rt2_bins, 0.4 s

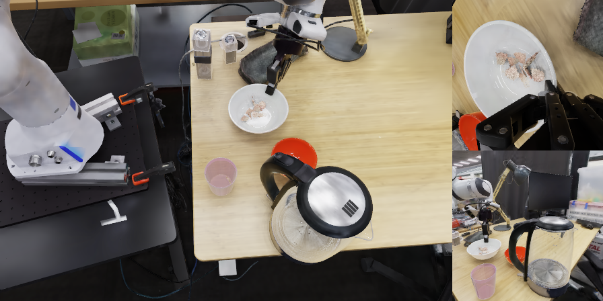R 521 14 50, -37 -33 -87, 66 56 -50, 4. Camera 260 -447 709, 13 43 -89, 96 -28 0

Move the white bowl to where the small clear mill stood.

0 128 128 128 128 128 128 255
